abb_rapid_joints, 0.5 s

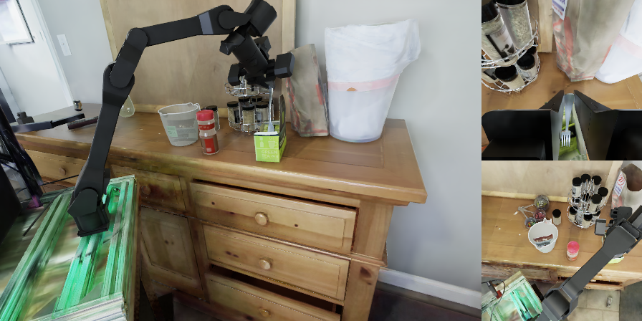R joints 6 118 125 -55 -19 -33, 527 114 192, 59 39 -70, 67 -73 16, 10. Camera 221 -600 344, 24 86 -45, 95 -30 -8
MoveAbsJ [6.4,118.3,125.2,-54.8,-18.8,-32.8], vmax, fine, tool0;
g_MoveTo 10.0;

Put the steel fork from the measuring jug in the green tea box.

MoveAbsJ [9.8,122.2,125.6,-53.5,-15.7,-37.1], vmax, fine, tool0;
g_MoveTo 6.7;
